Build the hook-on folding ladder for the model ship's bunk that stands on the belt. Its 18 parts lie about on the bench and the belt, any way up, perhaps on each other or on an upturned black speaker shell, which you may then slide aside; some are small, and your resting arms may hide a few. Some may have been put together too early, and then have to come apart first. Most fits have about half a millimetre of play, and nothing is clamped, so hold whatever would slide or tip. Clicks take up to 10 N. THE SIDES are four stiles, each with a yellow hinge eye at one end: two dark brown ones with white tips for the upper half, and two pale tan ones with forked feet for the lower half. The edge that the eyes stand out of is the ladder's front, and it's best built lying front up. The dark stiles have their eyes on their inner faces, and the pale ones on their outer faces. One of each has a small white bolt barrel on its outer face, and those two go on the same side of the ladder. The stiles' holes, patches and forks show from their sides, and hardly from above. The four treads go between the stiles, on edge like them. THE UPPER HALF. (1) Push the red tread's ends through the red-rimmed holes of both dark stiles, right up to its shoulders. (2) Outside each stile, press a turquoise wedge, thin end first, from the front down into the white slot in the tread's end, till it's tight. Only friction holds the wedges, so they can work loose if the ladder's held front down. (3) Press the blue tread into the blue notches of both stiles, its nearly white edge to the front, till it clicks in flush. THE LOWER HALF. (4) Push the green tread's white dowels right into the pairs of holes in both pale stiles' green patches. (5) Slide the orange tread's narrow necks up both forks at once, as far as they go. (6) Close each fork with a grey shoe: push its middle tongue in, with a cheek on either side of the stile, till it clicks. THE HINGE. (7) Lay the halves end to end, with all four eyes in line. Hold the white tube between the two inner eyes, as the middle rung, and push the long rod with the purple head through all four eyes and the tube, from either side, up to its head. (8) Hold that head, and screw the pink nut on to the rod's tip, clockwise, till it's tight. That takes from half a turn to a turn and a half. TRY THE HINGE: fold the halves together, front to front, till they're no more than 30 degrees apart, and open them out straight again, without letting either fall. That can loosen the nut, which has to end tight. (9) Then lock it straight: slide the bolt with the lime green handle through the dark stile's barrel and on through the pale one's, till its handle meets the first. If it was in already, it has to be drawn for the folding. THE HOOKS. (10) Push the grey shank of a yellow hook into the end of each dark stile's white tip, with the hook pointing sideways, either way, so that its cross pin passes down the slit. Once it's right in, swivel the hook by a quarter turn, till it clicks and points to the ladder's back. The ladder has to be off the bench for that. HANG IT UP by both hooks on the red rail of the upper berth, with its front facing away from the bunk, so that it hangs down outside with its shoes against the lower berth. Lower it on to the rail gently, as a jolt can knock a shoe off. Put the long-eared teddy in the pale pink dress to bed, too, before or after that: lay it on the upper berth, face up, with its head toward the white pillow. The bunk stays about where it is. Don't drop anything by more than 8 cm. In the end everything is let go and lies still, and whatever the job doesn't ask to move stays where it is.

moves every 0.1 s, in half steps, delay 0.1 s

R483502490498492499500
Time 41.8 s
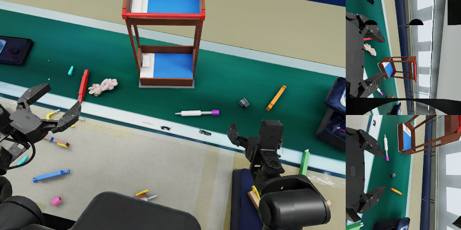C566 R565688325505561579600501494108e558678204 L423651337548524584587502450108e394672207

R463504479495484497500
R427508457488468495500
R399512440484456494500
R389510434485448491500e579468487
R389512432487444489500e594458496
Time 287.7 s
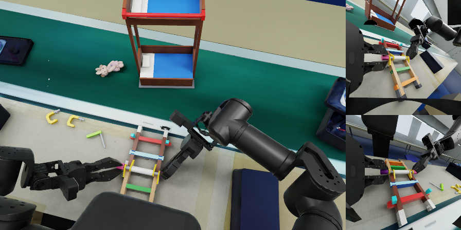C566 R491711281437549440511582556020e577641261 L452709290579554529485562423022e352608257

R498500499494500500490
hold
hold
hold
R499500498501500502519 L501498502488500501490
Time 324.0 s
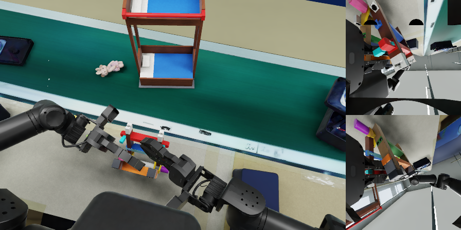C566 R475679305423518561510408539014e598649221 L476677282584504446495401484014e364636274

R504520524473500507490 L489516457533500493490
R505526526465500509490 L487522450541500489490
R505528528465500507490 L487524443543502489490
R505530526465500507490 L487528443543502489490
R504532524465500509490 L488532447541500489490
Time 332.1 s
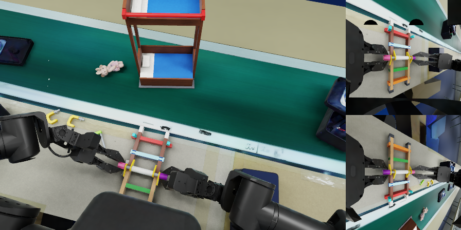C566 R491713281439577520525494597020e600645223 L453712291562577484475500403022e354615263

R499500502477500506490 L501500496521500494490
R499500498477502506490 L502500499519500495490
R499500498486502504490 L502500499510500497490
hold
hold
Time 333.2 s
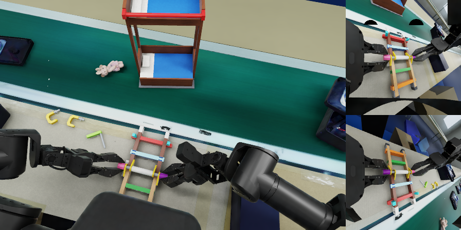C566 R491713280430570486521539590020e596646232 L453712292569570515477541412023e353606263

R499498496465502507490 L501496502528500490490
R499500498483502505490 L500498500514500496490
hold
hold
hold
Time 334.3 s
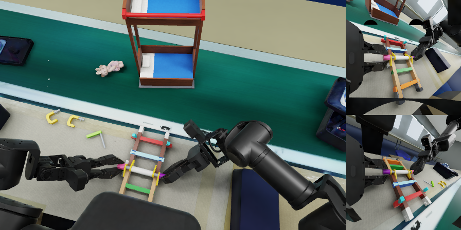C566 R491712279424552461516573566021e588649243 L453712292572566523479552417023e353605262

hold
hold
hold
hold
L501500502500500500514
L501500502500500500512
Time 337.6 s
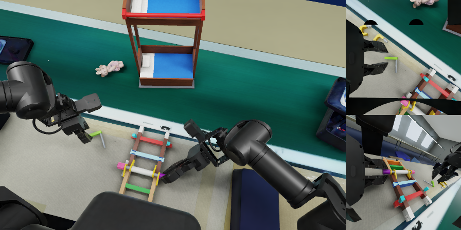C566 R491712279424551461516574565021e587649244 L417714321499600504539504408037e368592284

L498526499
L498512501500500500462
L500504500500500500462
L501500502500500500472
L501500502500500500491
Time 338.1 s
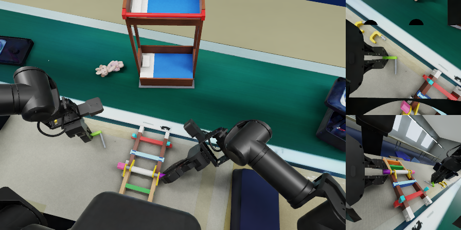C566 R491712279424551461516574565021e587649244 L417717321498600503539503408010e370594286

L501500502500500500490
L500500500500502500490
hold
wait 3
L500482500
L500464500
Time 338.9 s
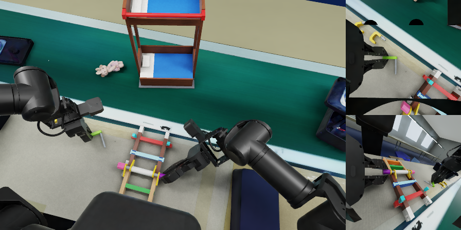C566 R491712279424551461516574565021e587649244 L417716321498600503538503407010e371592287

L521440501502512499490
L541428497500526500490
L578448498498552499490
L605476497498570499490e572464551
L604524485496568501490e581494565
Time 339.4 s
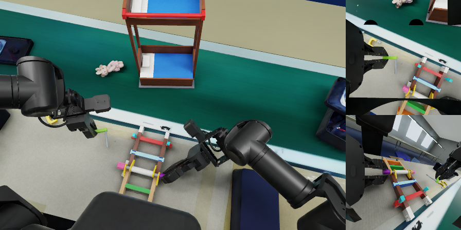C566 R491712279424551461516574565021e587649244 L431704321499600502504502400010e378585290

L593558484496560499490
L570560483496536499490
L553548490498514501490
L538530496
L526518497
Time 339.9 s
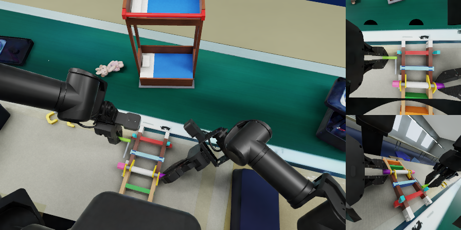C566 R491712279424551461516574565021e587649244 L449715317500600500475500403010e393587302

L511508501
L503504503
hold
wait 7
L501500498
L503502495
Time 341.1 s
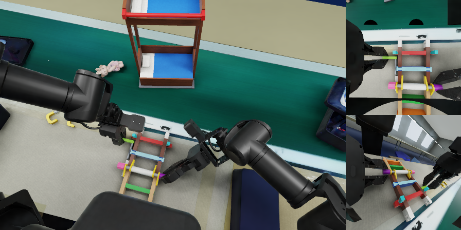C566 R491712279424551461516574565021e587649244 L450716318500600500476500403010e396589304

L504504491500498500490
L504506491
L502504491
L500502492
L499500490
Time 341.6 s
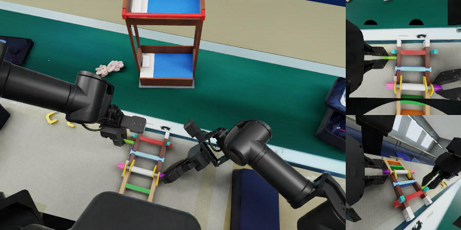C566 R491712279424551461516574565021e587649244 L451717317500600501476501403011e396590304

L499500488
L496500485
L495500483
L495502481
L492502479
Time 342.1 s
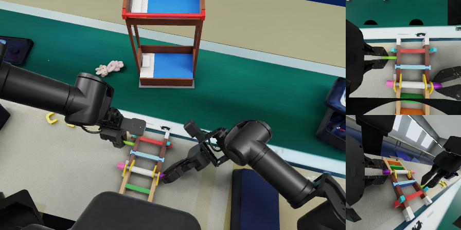C566 R491712279424551461516574565021e587649244 L451717315500600502476502403010e396590304

L493500483
L496500493
L497502497
L497500497
L497500497
L497500497
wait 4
L498500494
L497500488
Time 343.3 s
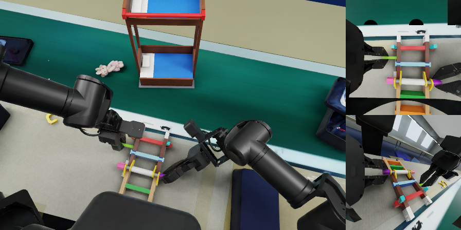C566 R491712279424551461516574565021e587649244 L450717313500600500476500403010e395590303

L494502479
L493502473
L491500467
L493500465
L493502467
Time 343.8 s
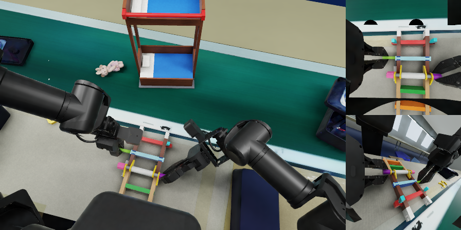C566 R491712279424551461516574565021e587649244 L448717306500600501476501403010e393590302

L494502469
L493502473
L494502477
R501500504 L495502483496500501490
R504500507501502498490 L496502485
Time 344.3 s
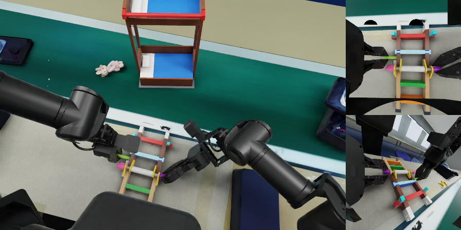C566 R491712279424551460516574565021e587649244 L447717301500600501476501403010e391590302

R503500505 L497502490
R502500506 L498502494
R501500502 L497502497
R499500498498500501490 L498500501
hold
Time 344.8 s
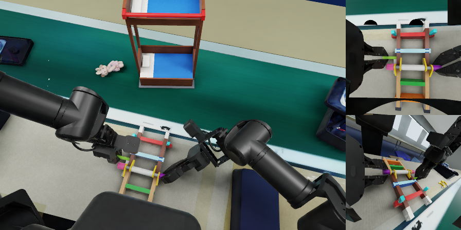C566 R491712279424551461516574565021e587649244 L447717301500600500476500403010e391590302

L500502500
hold
hold
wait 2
R500500500500500500514 L500500500500500500514
R500500500500500500513 L500500500500500500513
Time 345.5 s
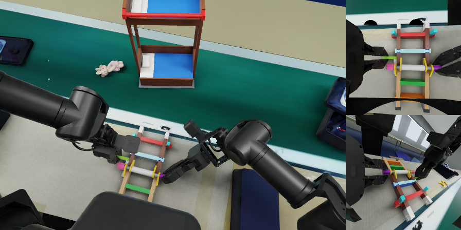C566 R491712279424551460516574565022e587649244 L447717301500600499476499403011e391590302

R500500500500500500510 L500500500500500500511
R498500501
R508492506 L500484500
R517486510 L500468500
R543472522 L492448510
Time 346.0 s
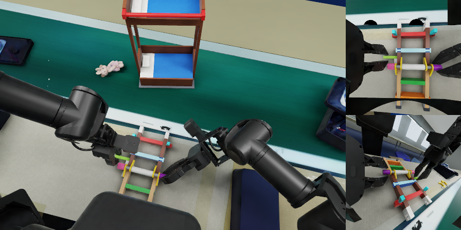C566 R492711279424551460516574565032e589647244 L446715300499600499476499403022e388589299

R562462531 L484434519501500496500
R554442531510502499500 L450452546501498489519
R535422522517502502500 L418478565500498485519
R494400502528502505500 L399494570496496486530
R464394489539502506500 L397496573496496486521
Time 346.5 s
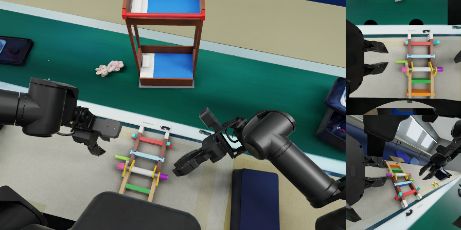C566 R501697285423553465516569571032e594641242 L434706310506600498475499403040e373587286

R422432463557500495500 L392498578498494486530e429548421
R394478450572504483500 L393498580498494484521e447550440
R378496429564498468510e434572532 L395498582498494484516
R380506430556498454510e364582611 L393496586498496486507
R397542449545494453508e349560625 L411510569499496490500
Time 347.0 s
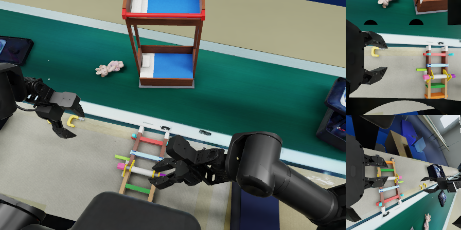C566 R479688277433575501527523594039e590646241 L405705331521597493476498403075e359597272

R412584457539492446500e344538622 L429524554500496492500
R438594461529490459500e385528580 L465516526
R463590470518490473500e434520538 L488508509
R484546471502490491500 L505498503
R501510502 L503498503e497506495
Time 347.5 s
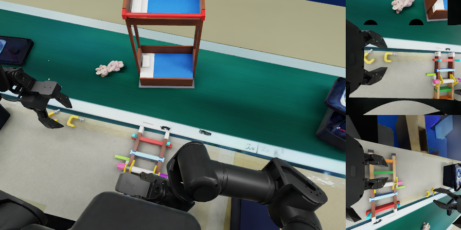C566 R468704271452587513526500597042e572653255 L396708337525597493478499403075e358603273

L503496503e497506495
hold
hold
hold
hold
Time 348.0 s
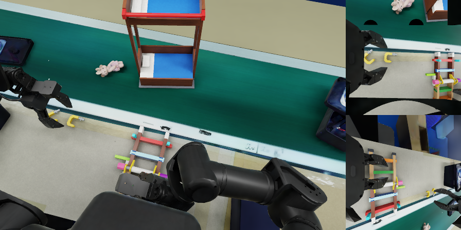C566 R468704271452587513526500597042e572653255 L397708337525597493478499403075e359604274

R500506500 L502504499
R498512501 L500510500
R498526499e511488503 L500524500500504500500
R495538497e513486503 L502534501500508500500
R502546501 L499540498500508500500
R499544498 L499542496500506500500
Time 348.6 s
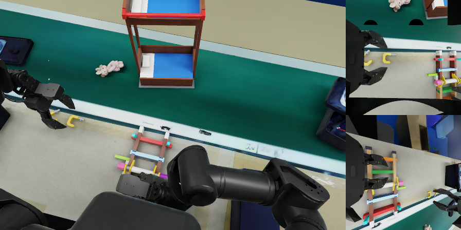C566 R467711272452587514526499597042e574652255 L398714338526596493473500404075e361604277

R499532496 L499530496
R498522494 L499520498499504502500
R499512498498500501460 L501508502501502502460
R499506498498500501460e504490507 L501502502500500500460
R502502499500500500469e503488510 L500500500500500500460
